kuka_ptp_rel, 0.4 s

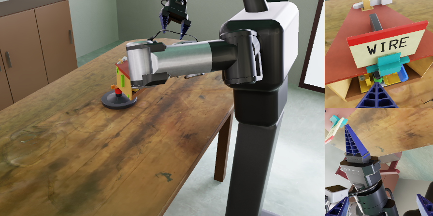R joints -114 -73 103 -76 13 -80 144, 370 -102 322, -20 71 -68, -68 -59 -42, 76. L joints -80 58 -86 -144 8 86 -11, 416 57 196, 86 -25 -45, -28 -96 0, 0. Camera -241 1130 788, 40 -76 -51, -88 -47 0

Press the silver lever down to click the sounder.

R: GRIP(75.2)
L: PTP_REL {A1 0.32, A2 -0.24, A3 -0.40, A4 0.35, A5 -0.67, A6 -0.17, A7 -0.04}
